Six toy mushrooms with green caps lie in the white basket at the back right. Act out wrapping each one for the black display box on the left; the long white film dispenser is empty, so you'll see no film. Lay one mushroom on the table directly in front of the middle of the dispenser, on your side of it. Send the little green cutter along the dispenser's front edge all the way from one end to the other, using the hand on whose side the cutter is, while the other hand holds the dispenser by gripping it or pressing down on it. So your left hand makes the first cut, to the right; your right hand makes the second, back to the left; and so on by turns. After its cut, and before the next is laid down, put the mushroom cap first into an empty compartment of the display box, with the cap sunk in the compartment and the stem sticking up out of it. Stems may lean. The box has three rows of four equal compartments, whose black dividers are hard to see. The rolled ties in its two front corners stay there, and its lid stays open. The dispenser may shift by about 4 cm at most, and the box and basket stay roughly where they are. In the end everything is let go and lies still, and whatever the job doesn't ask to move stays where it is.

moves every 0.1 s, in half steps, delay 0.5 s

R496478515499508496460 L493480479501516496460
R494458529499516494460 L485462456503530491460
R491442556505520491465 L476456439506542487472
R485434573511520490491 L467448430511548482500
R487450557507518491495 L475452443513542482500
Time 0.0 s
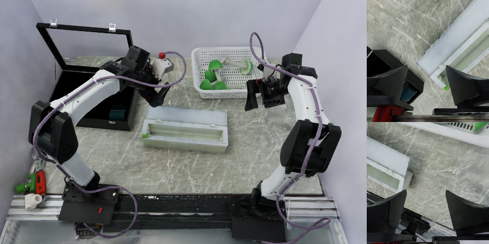C561 R579698376464588532591526531089 L481694386548579538561501420089

R485460559507518491500 L478468441511544482500
R486464563507520491500 L480482436509546482500
R487468559507518491500 L480492438508542485500
R482466568509518491500 L475488433509544482500
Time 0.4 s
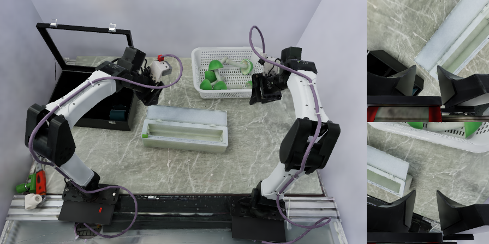C561 R578693382469588536594523526045 L478692382553578533552500415049

R483464572510520488500 L475482429513548478500
R486466563511518490500 L480484438509542480500
R484472565511518490500 L479486432509544480500
R484474565511518490500 L481490428511546478500
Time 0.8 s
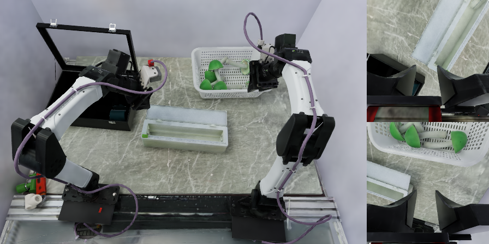C561 R576688392476587542596517521042 L473689375563573526538501407049

R488472565511516490500 L481492432509542480500
R485480561511514492500 L481492432509540478500
R487488549509512493500 L490490437509540478500
R489488544511512492500 L490492437509536478500
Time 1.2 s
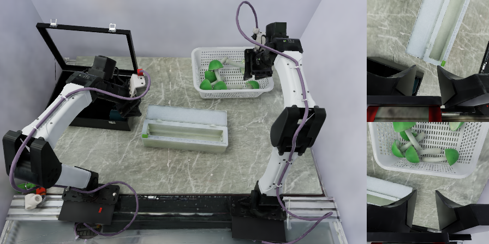C561 R573685403483586547598512515042 L468690368570569518523502403049

R488486540511510494500 L493492440507532481500
R493484530510508496500 L501488453505524483500
R493484530510506496500 L502488461501518484500
R492486526510506498500 L501492469500512486500
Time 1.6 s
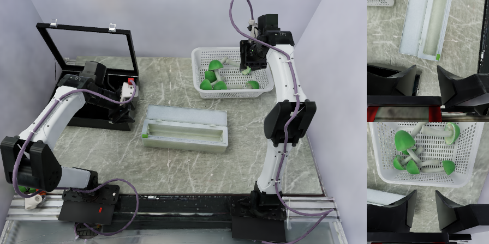C561 R570683413488584553599507510042 L463691361576565509507505400049

R490488526510504498500 L498496472498508486500
R486492525508502499500 L496498474496506486500
R486492528510502498500 L496498474494506487500
R487492530510502498500 L498498476494506487500
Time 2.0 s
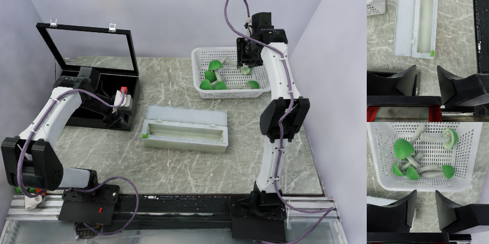C561 R569684417492584554600505507042 L461692357579562501494509401049

R488488528510502498500 L501498478492504487500
R492482526512502498500 L505496479492504487500
R493478521512502500500 L507492483492502487500
R497476517510502500500 L509490482492502487500
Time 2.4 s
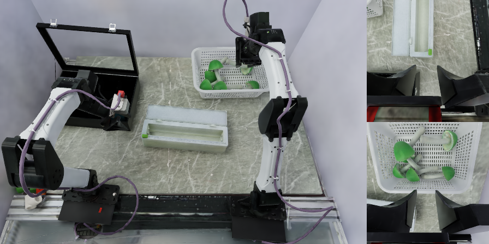C561 R568685419493584554600504506042 L459693355579561500491511401049

R496476515510502500500 L510490484492500487500
R496478513510502500500 L510490484492500487500
R496478513510502500500 L508492487492500489500
R496478513508502499500 L507494491494500491500
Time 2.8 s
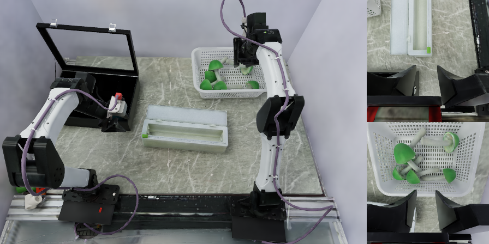C561 R567687421494584554600503506042 L458694354579561498489512401049

R495480509506502499500 L505496495497500494500
R497484507 L504498497
R500504498
R503514493
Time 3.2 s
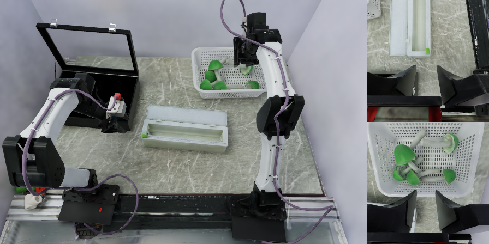C561 R567687421494583555600503506042 L458694353581559497489510401049

R503514493
R503514493
R501514494
R501510496
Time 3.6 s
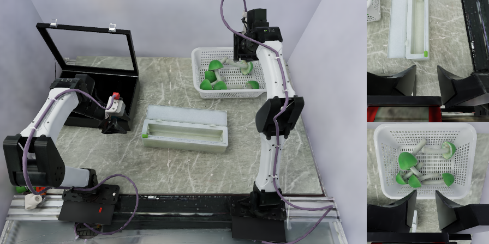C561 R566682424494580560600503505042 L459693352583556496489509401049

R501506496
R502504498
hold
hold
hold
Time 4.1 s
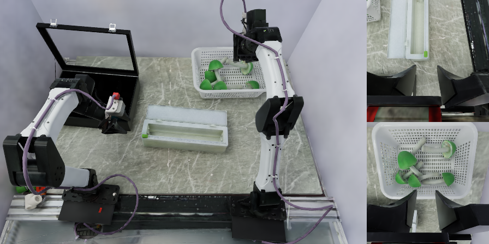C561 R566684423495581559600503505042 L459693352583555496490508401049

hold
R503482508505486495500
R506462513511472490500
R507458521516458485500
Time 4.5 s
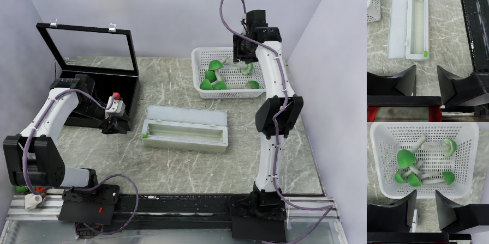C561 R566684423495581558600503505042 L459693352583555496490508401049

R506458527522450482500
R510478527522448482500
R512488535525446482500
R510494535527444481500
R507476533534442483500
R504454538540442484500
R504440538544442485500
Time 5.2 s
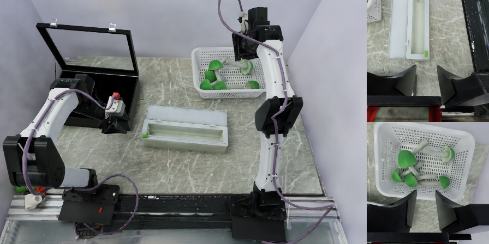C561 R567682425491580560598496520042 L459693352583555496490509401049

R502438540544442485500
R502448536542440485500
R503454534540440484500
R501462532538440484500
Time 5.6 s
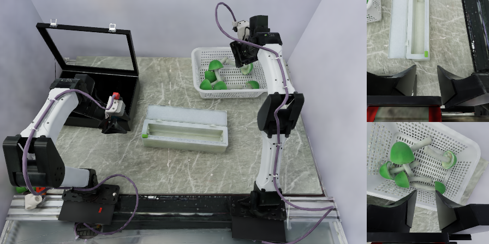C561 R570692428484581557590488542042 L459693352583555497490509401049

R501466532536440484500
R499476533536440484500
R499494533532440485500
R499512533530440483500
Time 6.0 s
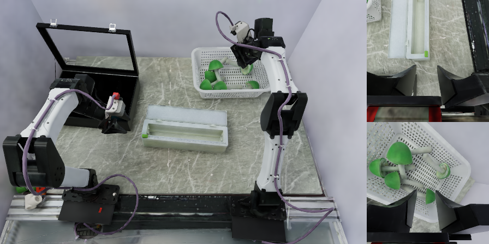C561 R572692433475576560576477560042 L459693352583556497490509401049

R499532533526440484500
R499540533526440484500
R496536537530442483500
R494522541536442484500
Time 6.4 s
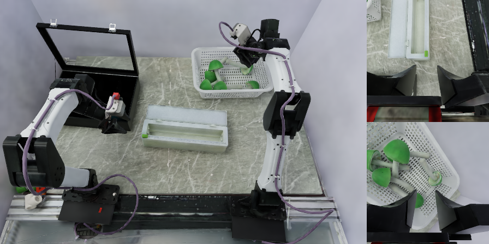C561 R574691438466571562557463573042 L459693352583556497490509401049

R492498538535454488500
R491492532528468496500
R492488526522478501500
R493490521517486503500
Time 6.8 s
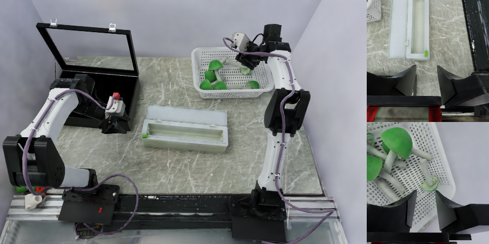C561 R575699441457570557535455582042 L459693352583556497490509401049

R495498519513488504500
R498504514509492505500
R498506512507492505500
R498502511507492505500
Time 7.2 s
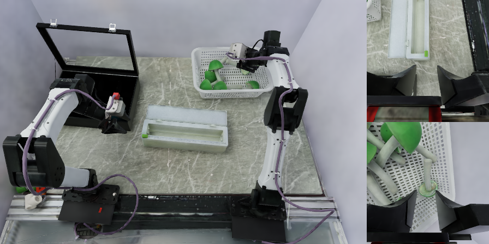C561 R575706444452569554517447583042 L459693352583556497490509401049

R498502511507492505500
R498500511507494505500
R495496509509494505500
R495490509509494505500
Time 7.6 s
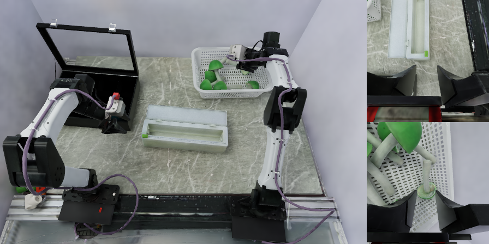C561 R575708446451569554515445582042 L459693352583556497490509401049

R495488507509494505500
R494492503505494505500
R494492503505494505500
R494494501505494505500
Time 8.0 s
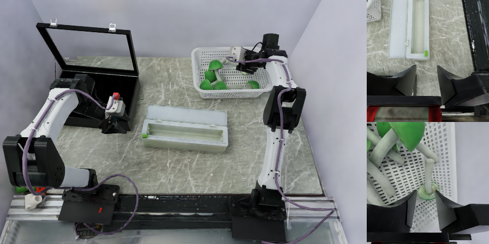C561 R576710446451569554514446583042 L459693352583556497490509401049

R494494501505494505500
R496496501503494504500
R498496498
R498496500
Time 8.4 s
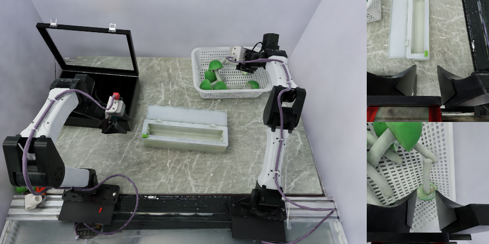C561 R576710447451568555514444582042 L459693352583556497490509401049

hold
hold
hold
hold
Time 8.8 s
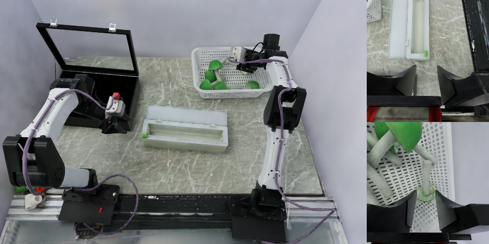C561 R575709448449566555514443581042 L459693352583556497490509401049

R501516516
R499534531
R498536529
R500548524
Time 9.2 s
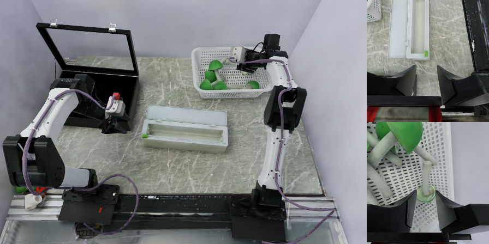C561 R575709448448566554513443581042 L459693352583556497490509401049

R499540518
R499522520
R499518518
R498518514
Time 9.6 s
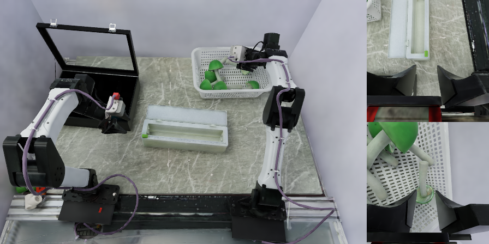C561 R575711451448565555513442580042 L459693352583556497490509401049

R500516514
R499516508
R499514508
R500512510
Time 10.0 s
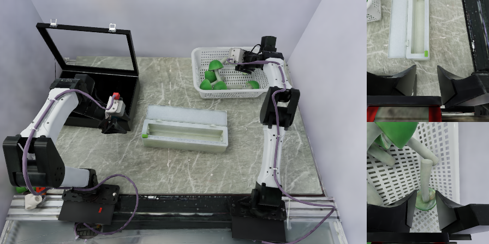C561 R576718454448566554513443581042 L459693352583556497490509401049

R500510514
R500512512
R499512506
R500510498
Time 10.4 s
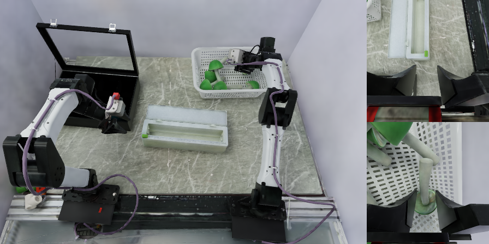C561 R576721456448566554513443581042 L459693352583556497490509401049

R499506496
hold
hold
hold
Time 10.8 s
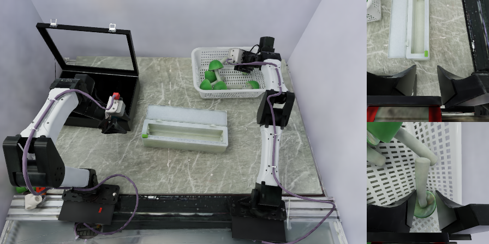C561 R576722459448565555513442581042 L459693352583556497490509401049

hold
hold
R498500500500500500464
R500500500502500500464
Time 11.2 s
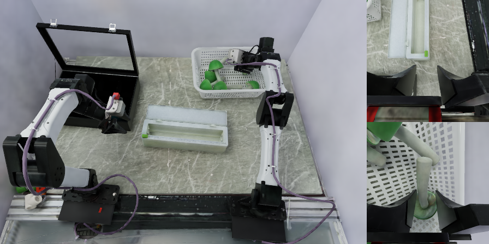C561 R576723459448566554513443581042 L459693352583556497490509401049

R500500500500500500476
hold
hold
hold
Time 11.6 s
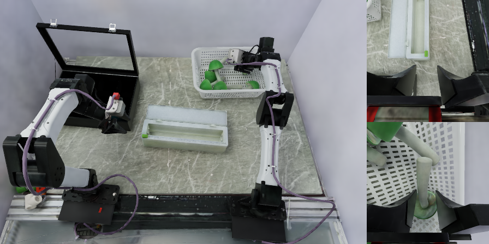C561 R576723459448566554513443581037 L459693352583556497490509401049

hold
R498470500506500499500
R500442498510500498500
R500416498512502498500
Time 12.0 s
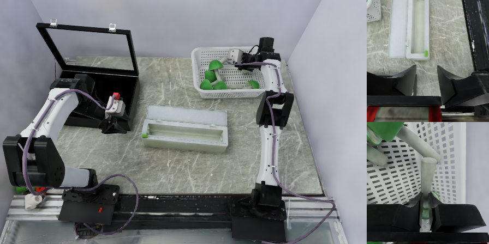C561 R576723458448566554513444582010 L459693352583556497490509401049

R499382496516502499500
R499360494516504501500
R498352490514506502500
R492360477505512507500
R486380464494516513500
R480396451483524521500
R474410437475528524500
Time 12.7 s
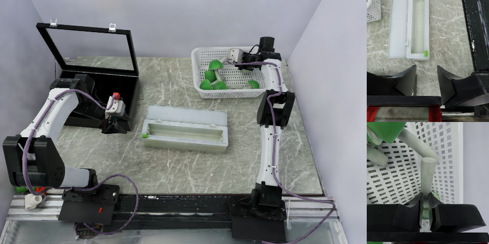C561 R576720458448565555513442581010 L459693352583556497490509401049

R464420427472530529500
R458420424472532529500
R455418422474534530500
R458414424476536530500
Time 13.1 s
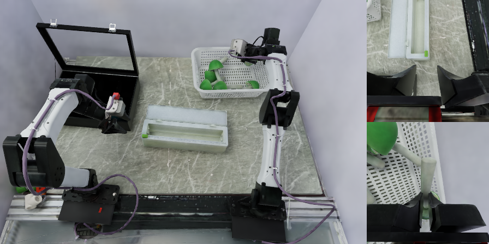C561 R576706456448562558518441579009 L459693352583556497490509401049

R460416423479538532500
R460416423481538531500
R471430448487530522500
R470432448489530522500
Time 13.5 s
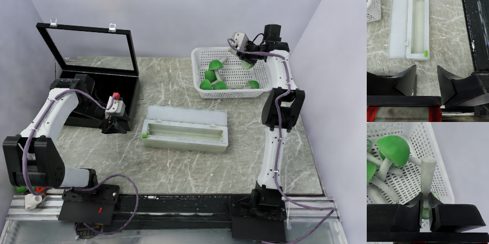C561 R571700446447565555534457584009 L459693352583556497490509401049

R469436444487532522500
R464444425480534527500
R459432421482536529500
R458432426487538530500
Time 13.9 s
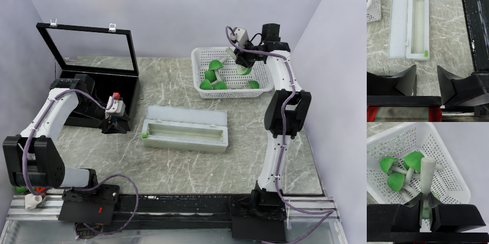C561 R565693434446565553552476582009 L459693352583556497490509401049

R458440428487538530500
R458458430485538533500
R459472432483538533500
R461486431481540533500
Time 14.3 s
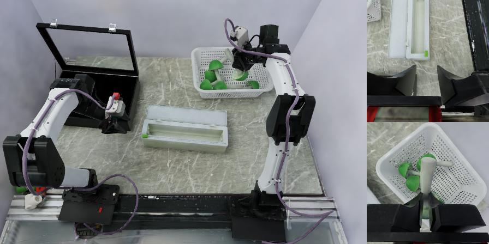C561 R560690424446565553564491577009 L459693352583556497490509401049

R461490431481540531500
R459488434483540531500
R457486436485540531500
R458488440485542533500
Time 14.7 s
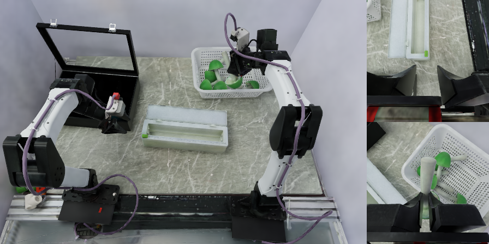C561 R553685411445563554575509566009 L459693352583556497490509401049

R457490444483542533500
R456492452483542533500
R455492457483542533500
R453494457483542533500
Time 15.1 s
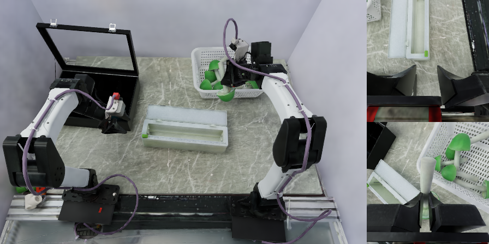C561 R546688398444564554581529551009 L459693352583556497490509401049

R451494457481544533500
R452492455483544535500
R452494453483544535500
R457498446483546535500
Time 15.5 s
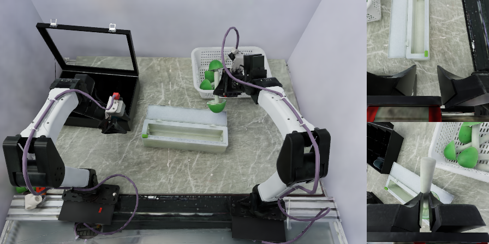C561 R538690387444563554583546533009 L459693352583556497490509401049

R459498444481546535500
R462500441481546535500
R466500441481548535500
R480496465490538528500
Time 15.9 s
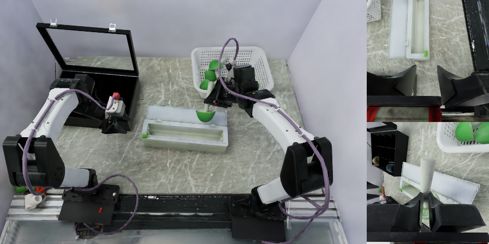C561 R529693378444562555579560512009 L459693352583556497490509401049

R482498464490540528500
R482500462488542528500
R487502470492536524500
R483504458490536526500
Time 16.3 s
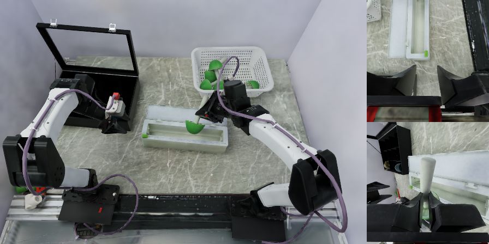C561 R521696365444562555570571491009 L459693352583556497490509401049

R486504460488540528500
R493506469492536524500
R489506459490538526500
R489506459488542528500
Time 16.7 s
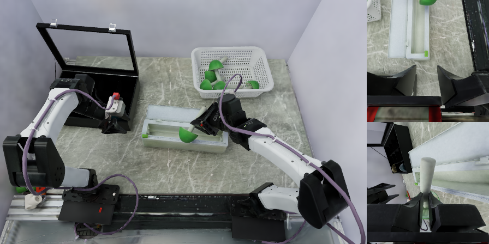C561 R516699356445562557560576475009 L459693352583556497490509401049

R496506472492538524500
R490506461492534528500
R488504463493536532500
R494504475496532525500
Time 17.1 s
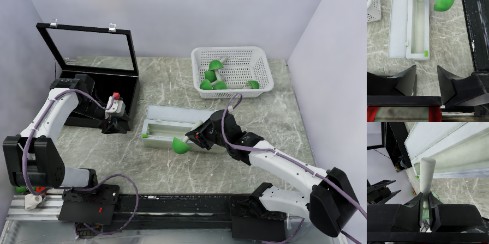C561 R512701346445561557549579463009 L459693352583556497490509401049

R486508474498524527500
R484510486500522528500
R489510494504520524500
R495520495504514514500
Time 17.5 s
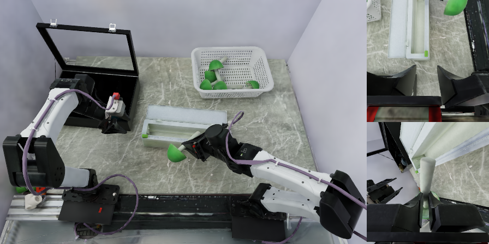C561 R509704337445561558537579452009 L459693352583556497490509401049

R504522510505514507500
R510530511504512501500
R511536508504508497500
R509528507504506499500
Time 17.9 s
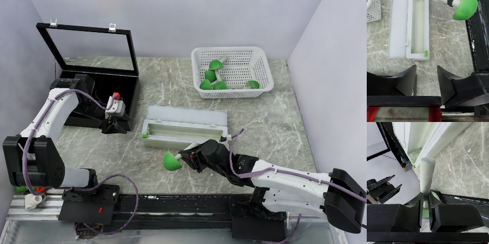C561 R506707329443558558527580446009 L459693352583556497490509401049

R507520507506506499500
R507518505506506501500
R507516505506506501500
R509518505506506499500
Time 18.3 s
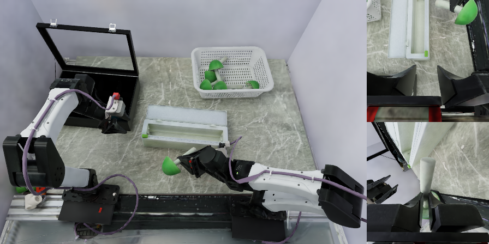C561 R505712327443558558525579445009 L459693352583556497490509401049

R509518505506506499500
R507512507506506499500
R507508509506506499500
R508504511506508501500
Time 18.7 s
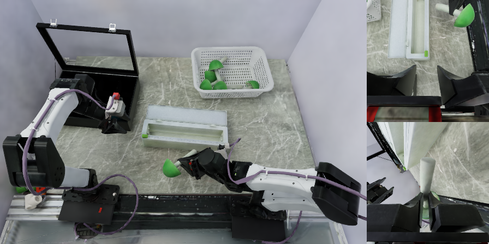C561 R505716327444560557527579444009 L459693352583556497490509401049

R508502511506508501500
R510502511506508501500
R509504509506508501500
R509502509504506499500
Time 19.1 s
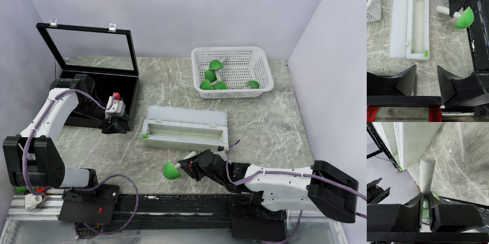C561 R506718326444561556528578444009 L459693352583556497490509401049

R505500507
R501496506
R501496504
hold
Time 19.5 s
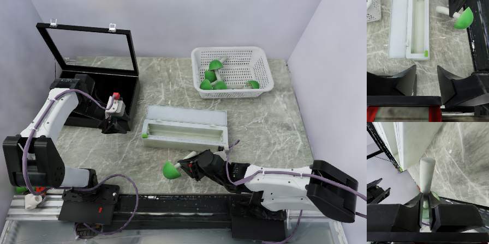C561 R506718326444560557528578444009 L459693352583556497490509401049

hold
hold
R500516498
R500530498
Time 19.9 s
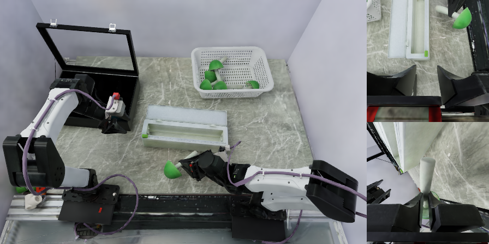C561 R507719327446559559527579445009 L459693352583556497490509401049

R500542498
R500534498
R494520501
R490508504503500508500
R494514501
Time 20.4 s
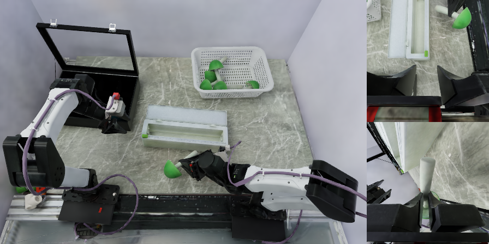C561 R506719327446559560526580445009 L459693352583556497490509401049

R498520500
R496516501
R494514501
R496512501
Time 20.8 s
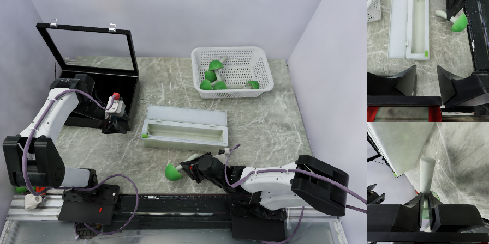C561 R507725327447560559528579445009 L459693352583556497490509401049

R498508500
R498502498
hold
hold
